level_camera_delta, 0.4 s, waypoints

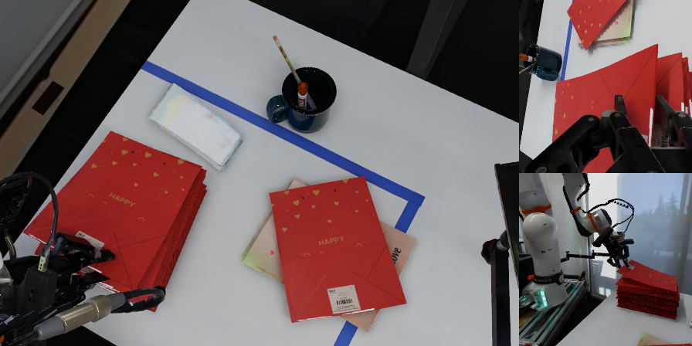R -244 1068 314, 69 61 38, -25 70 -67, 33. Camera 1251, 0 91 40, 100 0 0

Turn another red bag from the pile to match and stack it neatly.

R514520507502498501522
